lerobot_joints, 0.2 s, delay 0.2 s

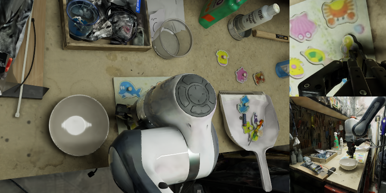R joints -24 9 11 -136 -21 145 17, 489 -137 35, -3 -17 -98, 23 96 -17, 11. Camera 444 203 715, 13 -48 -87, -6 -88 48
{"j1.pos": -24.3, "j2.pos": 8.6, "j3.pos": 11.2, "j4.pos": -135.8, "j5.pos": -21.0, "j6.pos": 144.9, "j7.pos": 17.0, "grip.pos": 12}

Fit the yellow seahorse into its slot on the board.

{"j1.pos": -24.2, "j2.pos": 9.5, "j3.pos": 11.2, "j4.pos": -135.6, "j5.pos": -21.0, "j6.pos": 145.3, "j7.pos": 16.9, "grip.pos": 0}
